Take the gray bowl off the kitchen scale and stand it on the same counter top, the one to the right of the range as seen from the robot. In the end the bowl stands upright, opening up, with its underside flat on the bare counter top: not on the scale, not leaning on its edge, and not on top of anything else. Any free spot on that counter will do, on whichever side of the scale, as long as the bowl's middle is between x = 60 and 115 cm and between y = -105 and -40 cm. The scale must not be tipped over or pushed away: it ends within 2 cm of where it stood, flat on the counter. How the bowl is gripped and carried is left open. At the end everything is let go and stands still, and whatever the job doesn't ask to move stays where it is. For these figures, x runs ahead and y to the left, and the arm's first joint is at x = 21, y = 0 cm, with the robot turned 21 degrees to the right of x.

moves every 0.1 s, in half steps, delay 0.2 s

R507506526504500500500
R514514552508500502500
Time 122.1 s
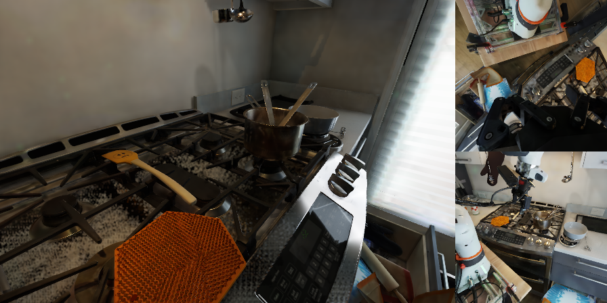C527 R602489335484595474405478478089e627416236

R526528603516498504500
R537538644521498504500
R541548671523496503500
R538554685524496501500
R531558691524494501500
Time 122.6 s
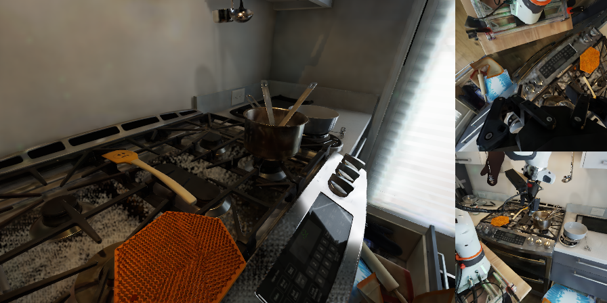C527 R606493352481597485405477477089e625413244

R523558693523494503500
R515560692523494503500
R511562694523496503500
R507566694526496502492
R504568695526496502492
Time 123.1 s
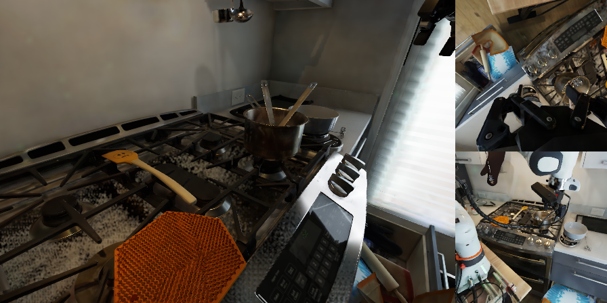C527 R610504386479598501406480471089e619409269

R501574693526496502490
R499578692527494500500
R495586690527494500492
R492592689528494498500
R485600679527496500493
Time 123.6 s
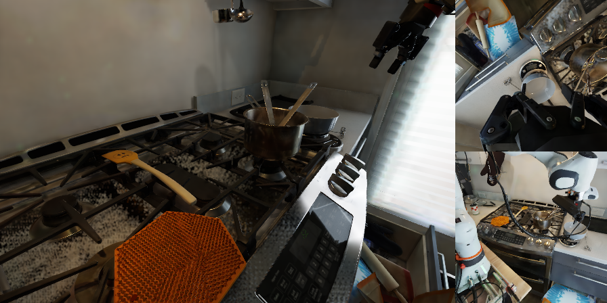C527 R608517419475595518407482467075e608413296

R480606672529496501500
R479604642524496501494
R481598616521496499500
R488570581513496500500
R492544556509498500500
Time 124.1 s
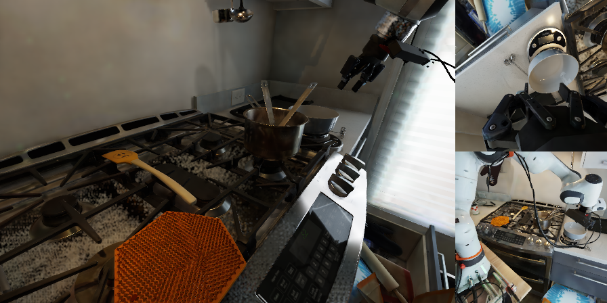C527 R604537445474591531408486464065e599426319

R499516538506498501500
R501498525506498501500
R503492517506498501500
R502492510505498503500
R501496507
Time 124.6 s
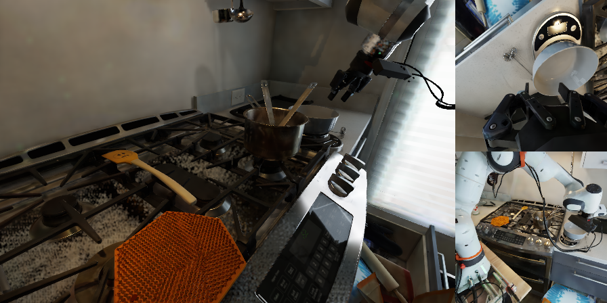C527 R602543451474591533408487463065e598432326

R500498504
R500498504
hold
hold
hold
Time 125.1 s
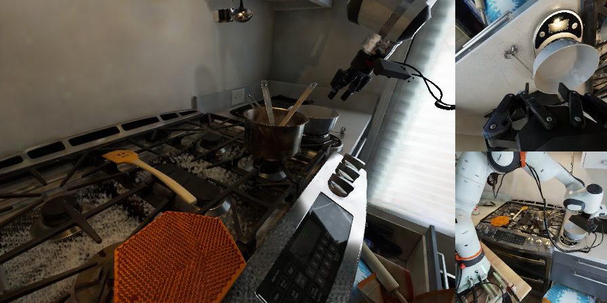C527 R603542452473590534408487462065e599433326

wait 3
R507508508
R515518519
R514538530
R510558539
R499572542498500499489
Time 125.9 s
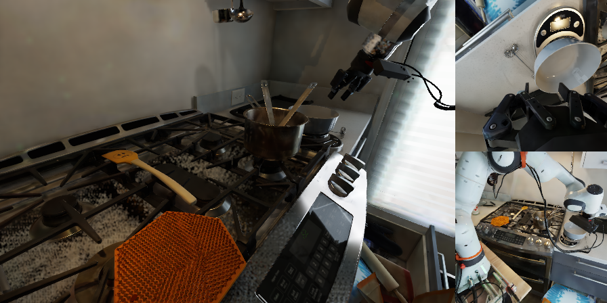C527 R604543454473590535408487462065e599435328

R490580542499500497489
R486574540501500498486
R484566537501500498494
R489548530501500498460
R494532524501500498460
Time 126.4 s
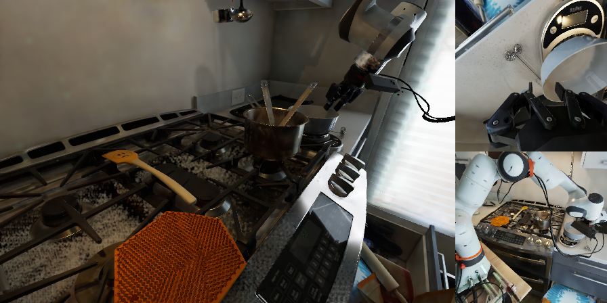C527 R602556459473590534408487462048e599442334

R498516517500500500460
R499506511500500500466
R500502509500500500475
R500502504500500500485
R498504504500500500493
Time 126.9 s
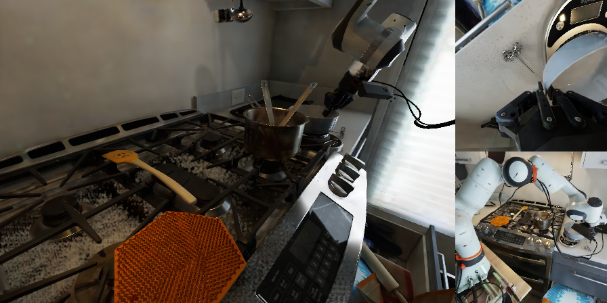C527 R602559461474590535408488462007e598447337

R499504502500500500494
R498502504500500500494
hold
R499484502
R500466500
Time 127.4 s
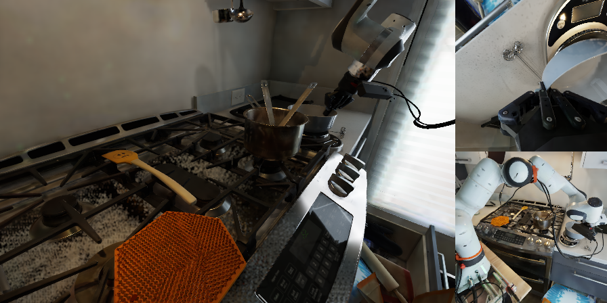C527 R602560462474590535408488462006e598447337

R499454497
R501446494
R501456489
R504468484
R501480480493500501494
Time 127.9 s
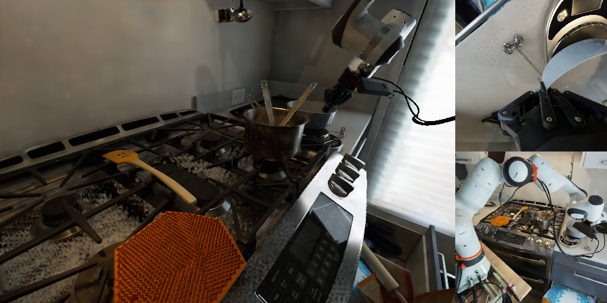C527 R601555464474589537408489461006e598446337

R502486479491500500494
R502488479491500500494
R504488479491502500494
R502486483
R500490487
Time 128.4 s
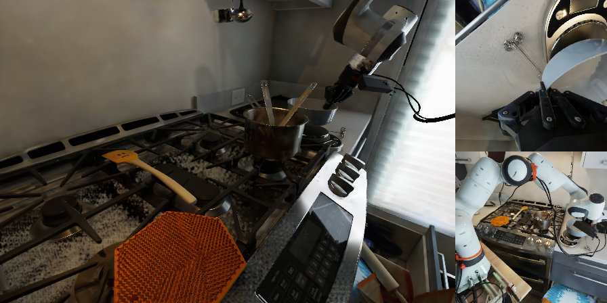C527 R602554464473589536408488462006e599445336

R497494487
R496500489
R499504493
R500504496
hold
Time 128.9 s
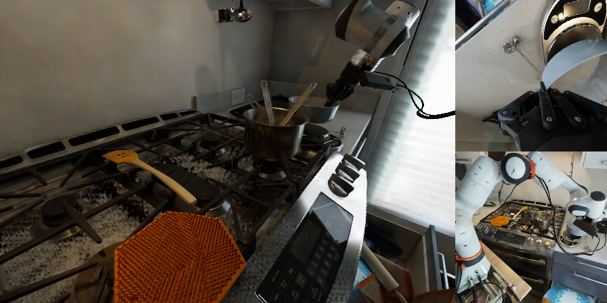C527 R601552462473590534408487463006e598444335

hold
R503498504
R500498504
R500498504
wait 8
R517500515503508499494
R534500526503518499494
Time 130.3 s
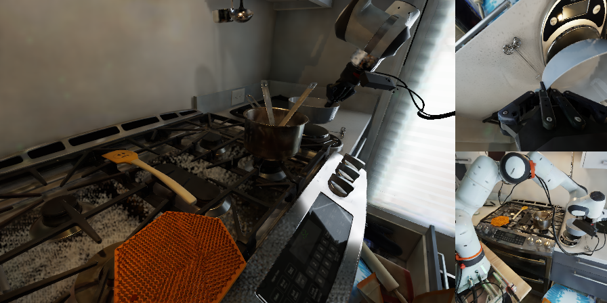C527 R601552461474590534408487463006e598444335

R566500551500534500494
R592502571500548500494
R609510589500558500494
R615520601500562500494
R613536604500562500494
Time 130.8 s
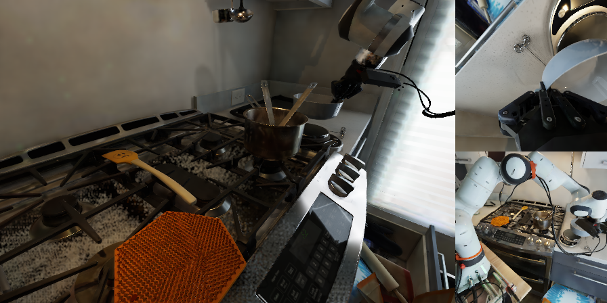C527 R613549468482590539402487483006e599447337

R609548607501562498494
R596568598501558498494
R584582590500554500494
R558594572500544500494
R538600557500536500494
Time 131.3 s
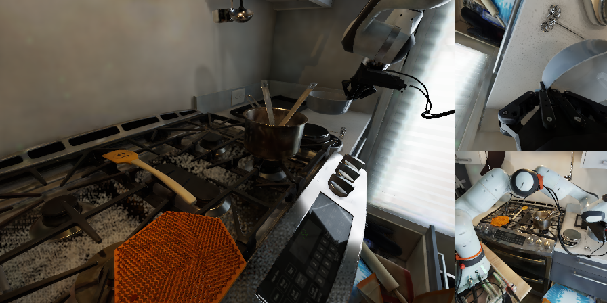C527 R634554483499590544403488523006e602463345

R516592539499522502494
R503578529497510501494
R499556520
R497538514
R498524508
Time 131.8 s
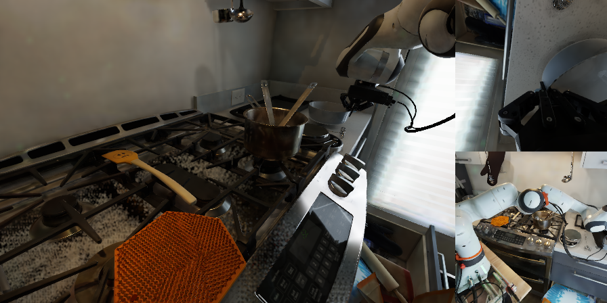C527 R639568489507589544408488538006e606480349

R495518504
R496516500
R496518498
R496520498
R498518499
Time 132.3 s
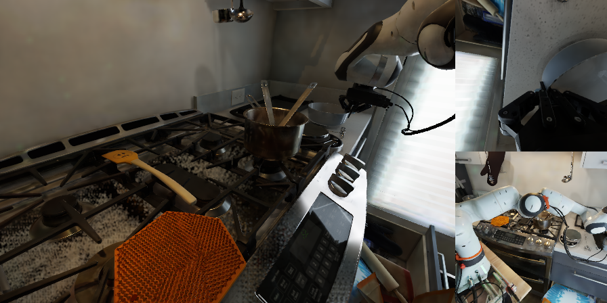C527 R639569490506589545408488538006e607484350

R500514500
R500508500
R499508497
R498508495
R498506495500500500529
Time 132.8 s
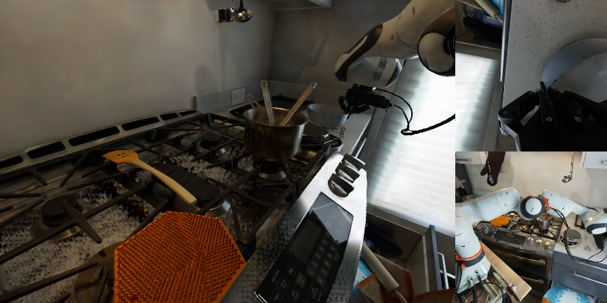C527 R639570490506590544408488538006e608486350

R498506495500500500529
R498504495500500500526
R497498496500500500517
R497478492502500501508
R496462487
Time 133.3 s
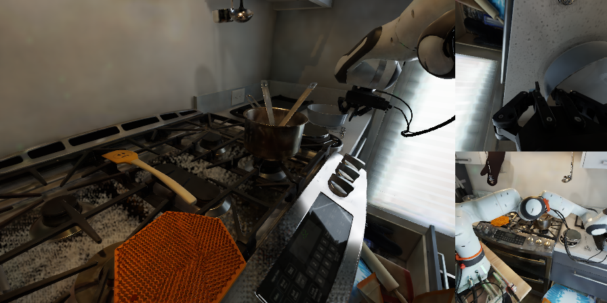C527 R639572490506590543408488538035e608486350

R493436474502500501507
R491414464502500501507
R489398452502500501529
R489392443502498501524
R489400438500498500539
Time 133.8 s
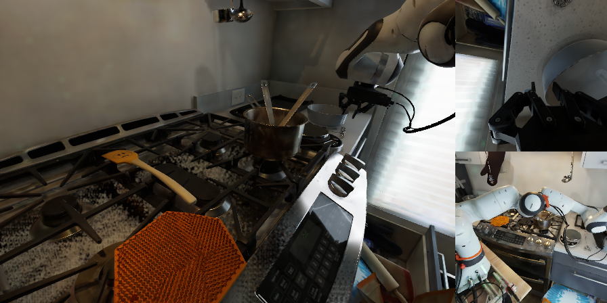C527 R639565488506590543409488539046e606479349

R488410436500498500529
R488434444500498500525
R490454453500498500516
R494472463500498500507
R498482472
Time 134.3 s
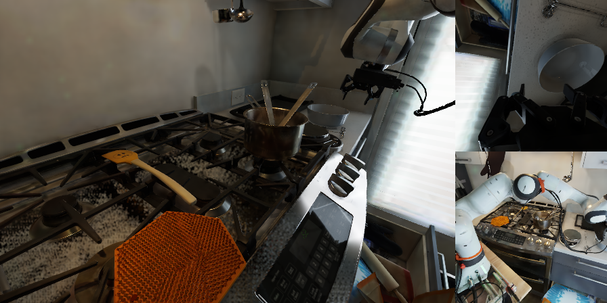C527 R638551483506590543409488539089e601465346

R499486479
R499484484
R498482486504496497500
R496484487
R498492486
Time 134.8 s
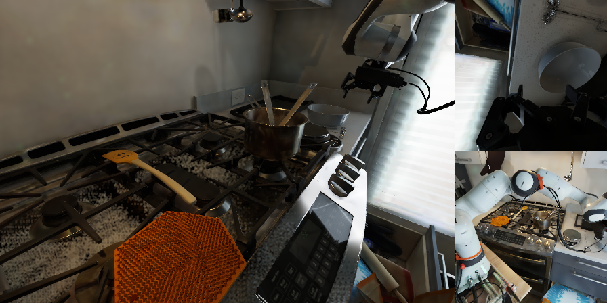C527 R638549481506590543409488539089e599461344

R501502489
R504506493
R503506499
R501504503
R497502505
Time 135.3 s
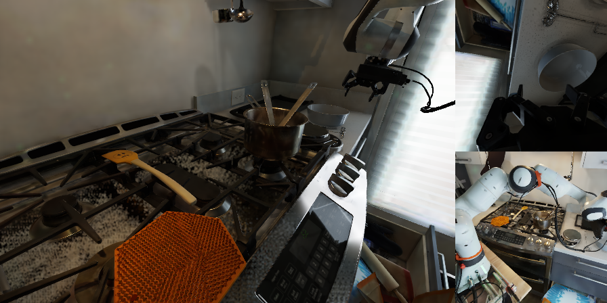C527 R638548478506590543408488538089e598458343

R499500506
R499500506
R502500505
R502500505
R502500505
R502498505
R500498504
R500500504
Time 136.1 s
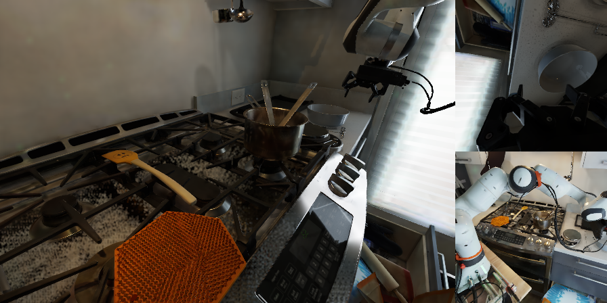C527 R637549478506590543408488538089e598458343

hold
hold
hold
hold
hold
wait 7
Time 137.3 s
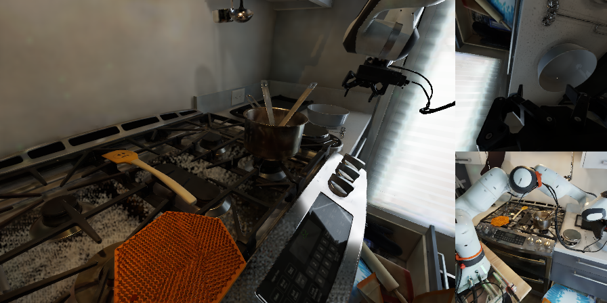C527 R637549479506590543408488538089e599458343

hold
hold
hold
hold
hold
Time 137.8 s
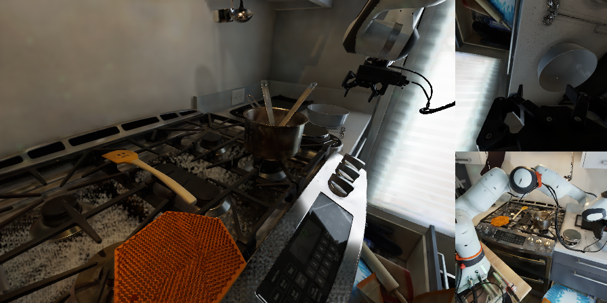C527 R637549479506590543408488538089e599459343

done
